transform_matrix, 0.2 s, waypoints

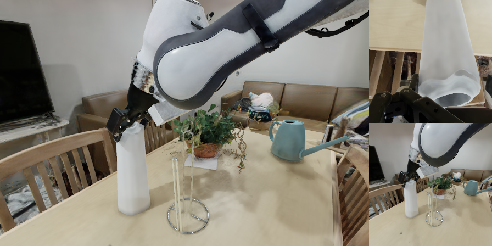R 807 345 255, 48 18 -86, -34 94 0, 84. Camera 353 495 458, 75 -56 -35, -60 -80 0
matrix: -0.805 -0.344 0.483 0.807 -0.294 0.939 0.178 0.345 -0.515 0.001 -0.857 0.255; gripper: 0.084

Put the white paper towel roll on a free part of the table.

matrix: -0.810 -0.338 0.479 0.805 -0.294 0.941 0.167 0.346 -0.507 -0.005 -0.862 0.255
